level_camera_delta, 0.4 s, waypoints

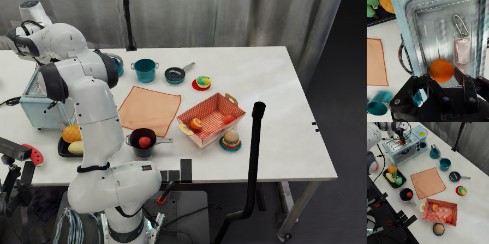R -569 934 1101, -4 100 6, -97 -5 24, 58. Camera 1157, 0 76 65, 100 0 0

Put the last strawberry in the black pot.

R515453494499500499506
